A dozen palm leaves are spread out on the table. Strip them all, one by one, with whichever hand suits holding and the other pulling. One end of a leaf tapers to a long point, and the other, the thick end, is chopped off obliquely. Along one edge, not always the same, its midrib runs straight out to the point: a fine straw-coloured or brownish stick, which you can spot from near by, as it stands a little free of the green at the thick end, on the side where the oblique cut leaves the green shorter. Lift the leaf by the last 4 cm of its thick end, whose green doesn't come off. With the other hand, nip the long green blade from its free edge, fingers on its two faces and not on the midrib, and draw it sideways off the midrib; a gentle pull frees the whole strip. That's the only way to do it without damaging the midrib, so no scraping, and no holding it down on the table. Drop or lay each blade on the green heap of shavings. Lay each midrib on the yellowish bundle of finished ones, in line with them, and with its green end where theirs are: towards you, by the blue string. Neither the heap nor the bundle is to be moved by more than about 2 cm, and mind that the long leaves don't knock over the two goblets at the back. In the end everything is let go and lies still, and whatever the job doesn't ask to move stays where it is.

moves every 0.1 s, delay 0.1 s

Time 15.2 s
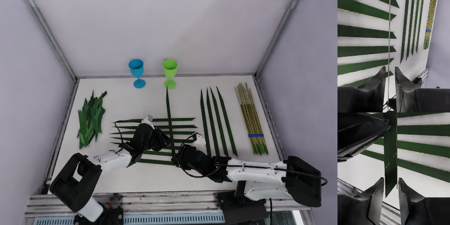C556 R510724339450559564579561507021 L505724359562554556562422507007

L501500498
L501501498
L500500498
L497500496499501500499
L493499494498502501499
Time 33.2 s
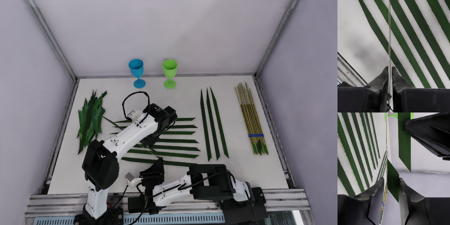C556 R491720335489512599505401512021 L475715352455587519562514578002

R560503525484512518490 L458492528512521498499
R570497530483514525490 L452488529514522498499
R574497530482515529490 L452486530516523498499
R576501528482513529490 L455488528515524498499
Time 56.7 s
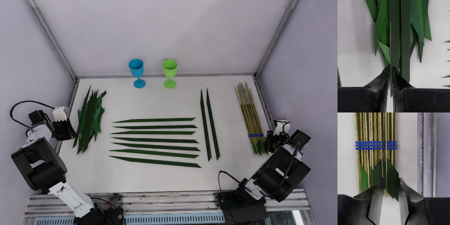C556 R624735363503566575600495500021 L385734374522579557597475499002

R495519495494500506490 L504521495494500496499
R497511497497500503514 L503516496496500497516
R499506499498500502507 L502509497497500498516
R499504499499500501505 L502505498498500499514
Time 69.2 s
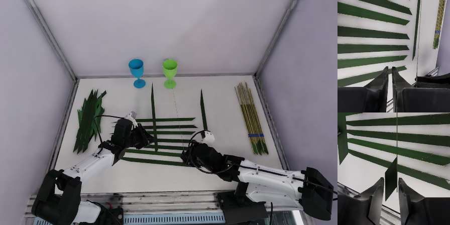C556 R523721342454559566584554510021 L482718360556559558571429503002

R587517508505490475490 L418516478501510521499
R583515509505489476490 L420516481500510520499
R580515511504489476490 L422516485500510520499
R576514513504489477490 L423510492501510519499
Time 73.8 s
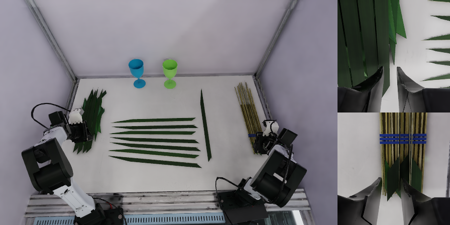C556 R613740362498573569600502501028 L402740373525581552596471500017

R497504488484502500500 L501500500500500500510
R496501490480501501500 L502499499500500499509
R496497494479500502500 L502498498
R492488495486502503508 L506488495498499498509
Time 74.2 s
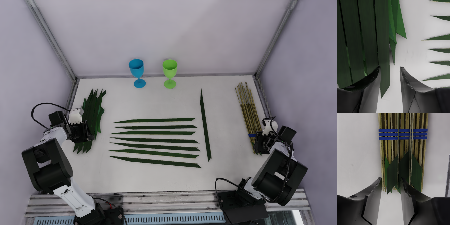C556 R613740361499579561600501501028 L402740373525582552596471500028

R487481493492504503508 L510477492496499497508
R470477489498507503507 L524462489496497495506
R457472490503510503500 L534446489498495494500
R443478489506511502500 L552441487501494493500
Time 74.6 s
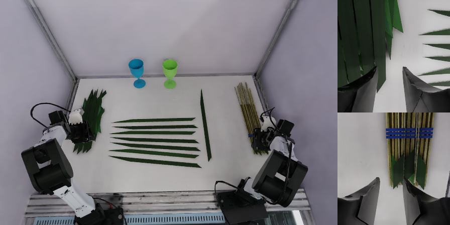C556 R610737361498583556600502500035 L404738371527583549595469502036

R435491483506513504500 L563443484502494491500
R433503481505514506500 L570457478500493489500
R436507484507515506500 L575474470496492487500
R440508490509515506500 L576487466493492487500
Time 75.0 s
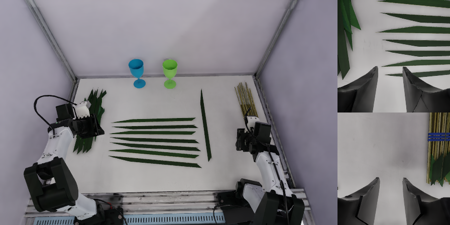C556 R589729359498576565600502501035 L420719369529579554594465500036

R443508496511515506500 L576490468494491487500
R446509500511513506500 L570491471496492489500
R448510503511512506500 L565491475497492490500
R459512504509510504500 L550493482499494492500
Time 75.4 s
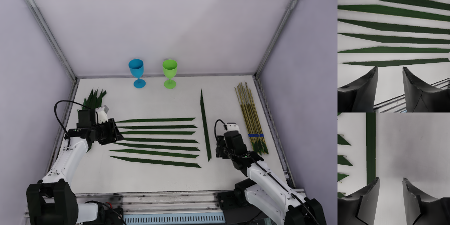C556 R562734354492572569600507505035 L448715358538578550589454503036

R468513504507508503500 L539496486499495493500
R484510505505507501500 L524500490500496495500
R492506505505506501500 L514501492500497497500
R498501506504506500500 L507501496501497498500
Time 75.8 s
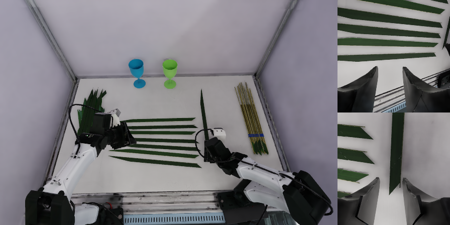C556 R551740352491572569600507506035 L461713353542577549586450504036

R502500505504505500500 L503500498501498499500
R503499504503505500500
R503498504503504500500 L501501498
R504498503503504499500 L501501498
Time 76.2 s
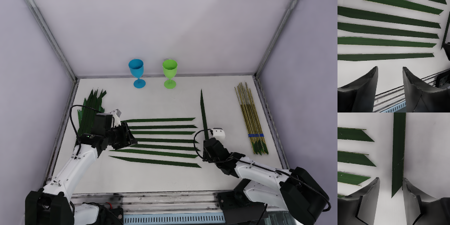C556 R550741353491571570600508504035 L462713353542576549586449506036

R504499503503504499500 L501501498
R503499502502503499500 L501501498
R502499501
R502500501
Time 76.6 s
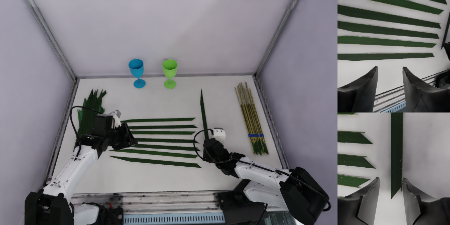C556 R551741353494569572600507502035 L462713353542576550586449506036

hold
hold
hold
hold
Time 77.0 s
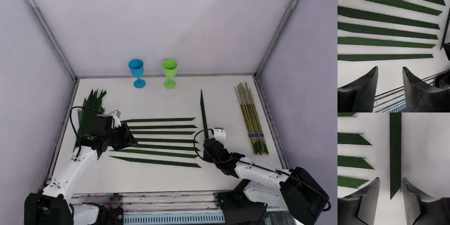C556 R551740354494569572600507501035 L462713353542576551586449506036

R501505497498500498500
R502510495496499496500
R502512494495499496500
R503511495496499496500
R502508496497500497500
R502507497497500498500
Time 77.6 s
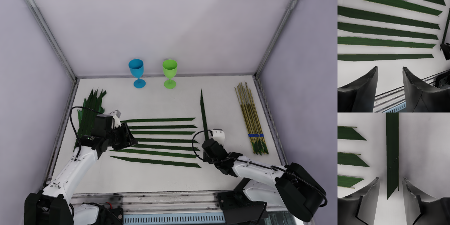C556 R552744352497572569600503501035 L462713353542576551586449506036

R502507497497500498500
R502506497497500498500
R501506497497500498500
R502508495496499497500
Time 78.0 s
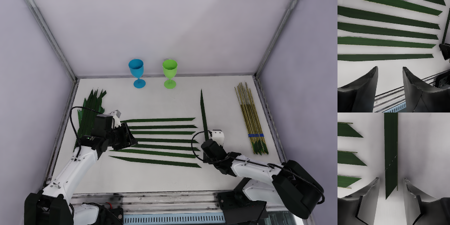C556 R553745352499573568600501501035 L462713353542576551586449506036

R503508494496499497495
R503508493495499497495
R503508492495499498493
R502508491495498498493
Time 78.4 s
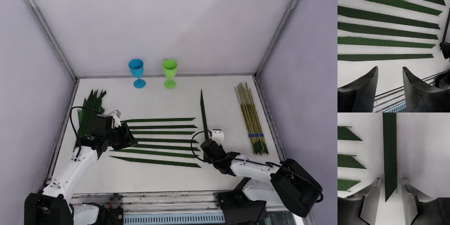C556 R553745353500572569600500500031 L462713353542576551586449506036

R502508491494498498493
R502508491494498499493
R502508491494498499493
R502508491494498499493
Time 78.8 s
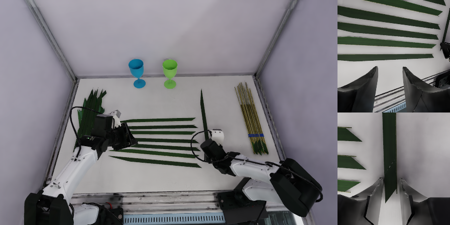C556 R553745353501572569600499500023 L462713353542576551586449506036

R501507491495498498493
R501507491495498498495
R502507491495498498495
R504497493501500499506 L508498504501498496521
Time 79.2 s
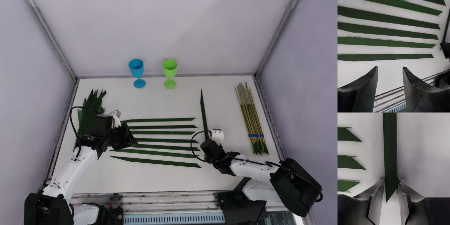C556 R553745353501572569600499500021 L462713353542576551586449506036

R506486494507502500500 L516496509503496492521
R505480479505502502500 L530494512504495487515
R505473469504504505500 L539491516505495483500
R479459467503503517500 L547489519505495480500
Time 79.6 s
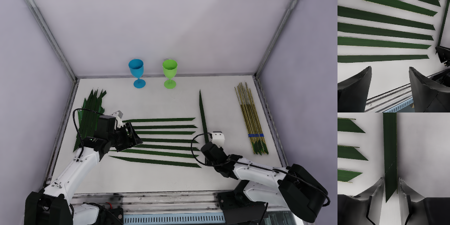C556 R552743349497571570600502503021 L467714353545573552583444507056

R455450468503502526500 L550489521505495478500
R427446475500500535500 L552493520505495478500
R409446482498498541500 L552495519505495478500
R413458494495500540500 L550500517505496482500
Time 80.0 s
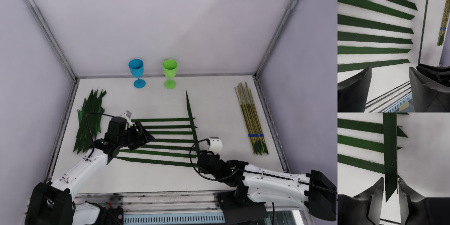C556 R540733338478569569597520511021 L479713356553564555573433508056

R413464502494499540500 L548504518504496485500
R428470509495500535500 L540509516504496490500
R439469512497500531500 L532512514503496493500
R457470515499501524500 L524512512503497496500
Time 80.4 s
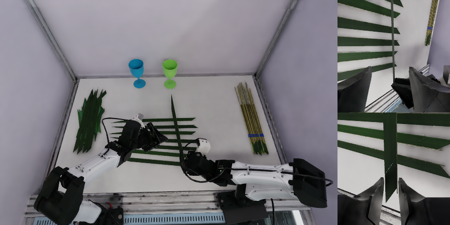C556 R519731334459567562589546509021 L496718357562557554563423508056

R470474516501502518500 L521511512503497497500
R478475514502502514500 L518510511503498498500
R482475511503502512500 L516509509502498499500
R484476510503502510500 L512505509502498499495
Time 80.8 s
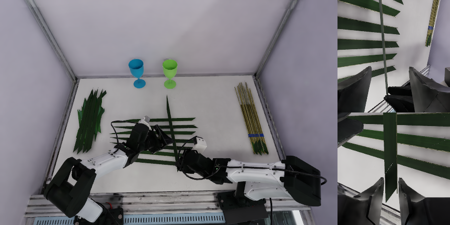C556 R513730336454565560584554507021 L502723357562557554563423509056

R486476510504502510500 L508502509502498499495
R486476510504502509500 L506498510503498499493
R486476510504501509500 L504496510503498498493
R488478509503501508500 L504495510503499498493
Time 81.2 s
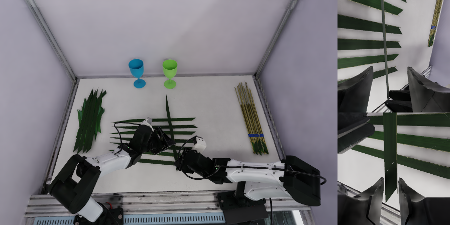C556 R512729336452564561583556507021 L503726356562557554563423509050

R492484507503501506500 L503495509503499498493
R497492503502501503500 L503496509502499499493
R499497500 L503496508502499499493
L503496507502499499495
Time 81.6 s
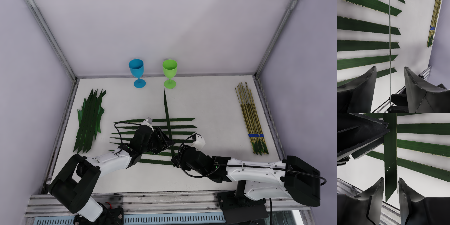C556 R509725339449559563579560507021 L504726357562557554563423509040

L503494507
L503492507503499498500
L503493506
L502495504
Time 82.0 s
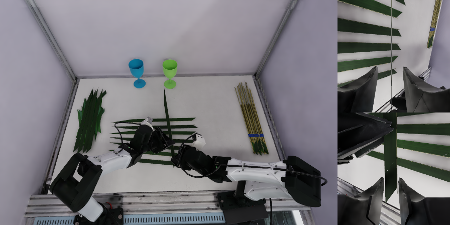C556 R509724339449559563579561507021 L504726358562556555562422509037

R502501501 L501498502
R502501501
hold
hold
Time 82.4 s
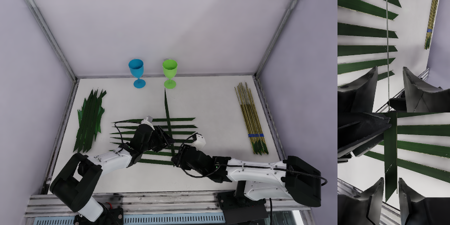C556 R509724339450559564579561507021 L505724359562555556562422508037

hold
hold
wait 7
R501501499499499500490 L500501499499500501482
L500502500499500501482
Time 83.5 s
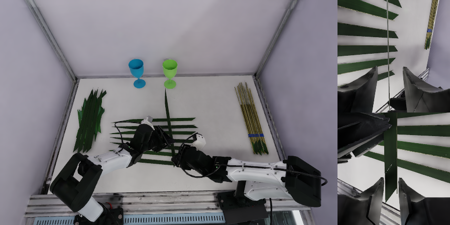C556 R510724339450559564579561507021 L505724359562555556562422508034

L499502500499500501469
R499502498 L499503500499500501481
R499503498 L499503499499500501489
R499503498
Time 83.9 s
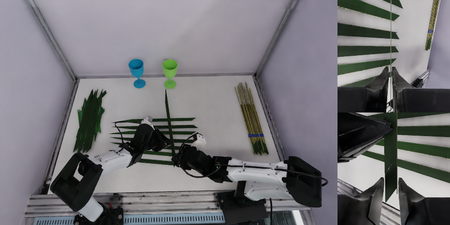C556 R510724339450558564579561507021 L505725359562555556562422509002

R499502498
R499502498
R499502498 L496500497499501501499
R500502499 L492499495498502501499
R500502499 L484493494498503502499
L476487493498504502499
R516505501502498493490 L458488494501506507499
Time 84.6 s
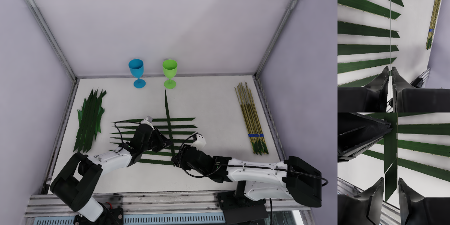C556 R509724339448559563578562506021 L504725358562557555562422510002

R535511502504497485490 L443491496505508511499
R560513505505496480490 L425496499507509516499
R576512507505495477490 L416501497507510518499
R585508510506494477490 L412504493505511518499
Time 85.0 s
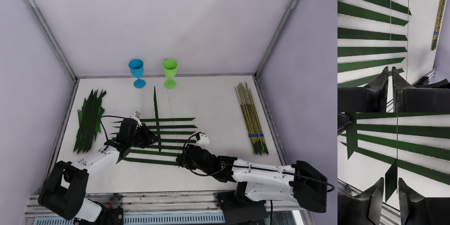C556 R518724340451561563582556510021 L486721362557560556568427507002

R587508509506492476490 L413504492504512518499
R586509510506492476490 L415503493504512517499
R583510511506491477490 L418499497505512517499
R580509513506491477490 L419497499505512517499
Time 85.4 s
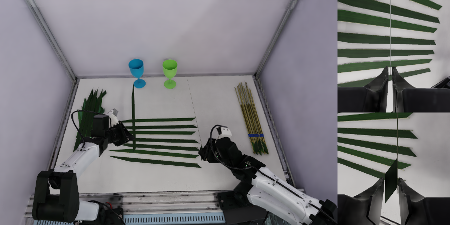C556 R540721346461560569589544512021 L460723364548567557578438506002

R577508515507491477490 L419500500504511517499
R578507517506491476490 L419507500501510516499
R579503522507492476490 L419512499500510516499
R583502525505494476490 L420515500499509515499
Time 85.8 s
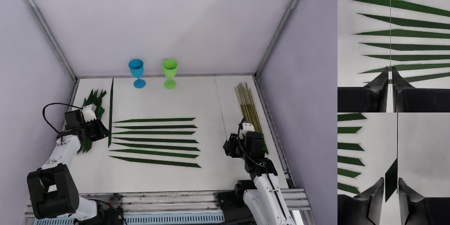C556 R573723354482563575597522505021 L428721370536571560589454502002

R586497530507495475490 L420514502499509515499
R582496533508496476490 L427517504499508513499
R578498533508497478490 L432520505499507512499
R560502527507497483490 L450523502498505508499
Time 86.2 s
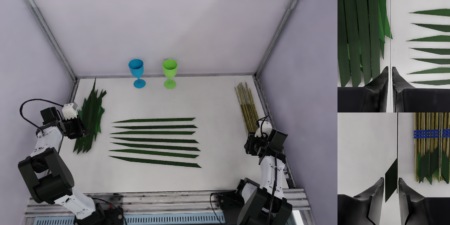C556 R599730357496570571600506500021 L401726374525576559595468501002

R547504523505498488490 L464523499497504505499
R528503516504498492490 L480519496497503502499
R517502512503498496490 L490514496498503501499
R511496510504498497490 L495507495
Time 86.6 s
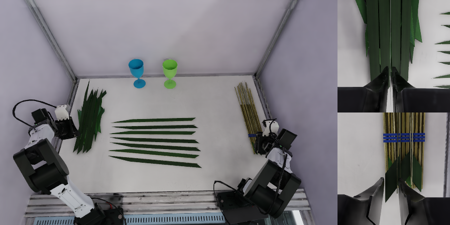C556 R611736360502571570600498500021 L389733375522579557596473500002

R508493509504499497490 L498503496
R506492508504499497490 L498501496
R505491508504499498490 L498500496
R504492507503499498490 L499500496
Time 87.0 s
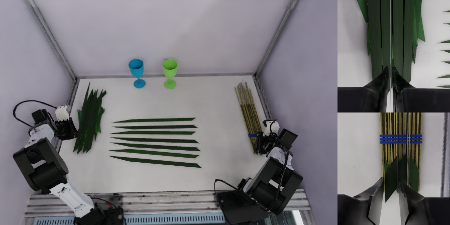C556 R613737361502571571600497500021 L389734375523579557596473499002

R504492507503499498490 L499501496
R504493506503500499490 L499501497
R503494505 L501500497
R502496503 L502500498
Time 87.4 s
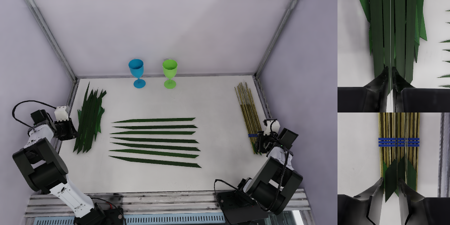C556 R613735362502569572600496501021 L388734374522579557597474499002

L503500499
L503500499
L502500500
hold
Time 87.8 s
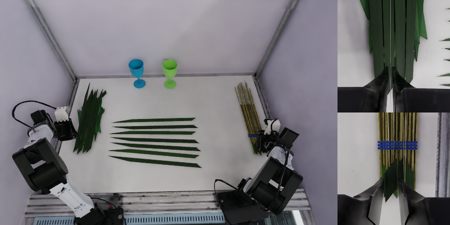C556 R614734363503568573600495501021 L388734374522580556597474499002

hold
hold
hold
hold
hold
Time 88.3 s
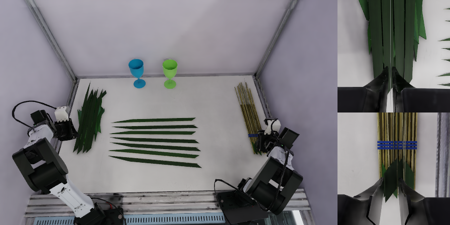C556 R614734363503568573600495501021 L388734374523579556596473498002

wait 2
R498508498497500502490 L501507499498500498499
R496515496495500504490 L502514498496500497499
R496518495494500505490 L502517497496500497499
R496517495494500504490 L502517497496499497499
R497510497496500502514 L501509498498499499516
